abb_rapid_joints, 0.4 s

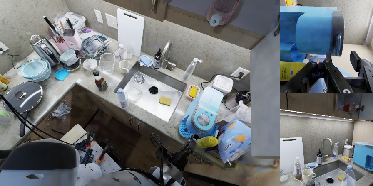R joints -49 7 -1 -148 128 111 -71, 491 -314 300, 99 -5 -9, 9 2 100, 39. Camera 247 -162 971, 35 29 -89, 64 -77 1
MoveAbsJ [-48.9,6.7,-0.8,-148.4,127.6,110.9,-70.6], vmax, fine, tool0;
g_MoveTo 39.3;

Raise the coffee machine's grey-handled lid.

MoveAbsJ [-46.9,13.0,1.6,-143.1,132.9,108.7,-72.7], vmax, fine, tool0;
g_MoveTo 38.7;
